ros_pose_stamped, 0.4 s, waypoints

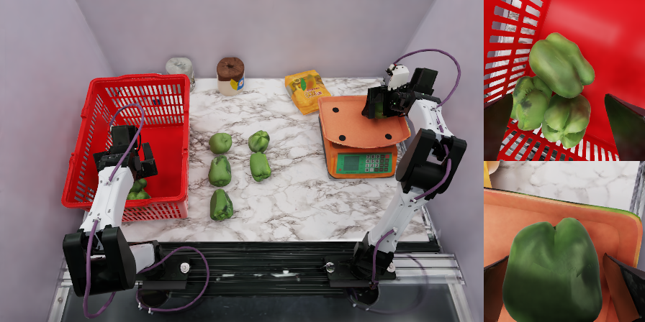R 519 -439 129, 72 16 -67, 21 -98 -1, 103. L 258 396 124, 44 39 -81, 40 -89 -22, 103. Camera -159 45 959, 49 0 -87, 0 -100 0
right_pose: {position: {x: 0.5186, y: -0.4392, z: 0.1285}, orientation: {x: -0.910, y: -0.094, z: -0.401, w: 0.045}}
right_gripper: {position: 0.1033}
left_pose: {position: {x: 0.2582, y: 0.3962, z: 0.1241}, orientation: {x: -0.937, y: -0.166, z: -0.262, w: 0.164}}
left_gripper: {position: 0.1033}

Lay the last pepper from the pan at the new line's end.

right_pose: {position: {x: 0.5185, y: -0.4393, z: 0.1281}, orientation: {x: -0.910, y: -0.099, z: -0.402, w: 0.043}}
right_gripper: {position: 0.0499}
left_pose: {position: {x: 0.2579, y: 0.3966, z: 0.1243}, orientation: {x: -0.937, y: -0.164, z: -0.261, w: 0.161}}
left_gripper: {position: 0.1036}
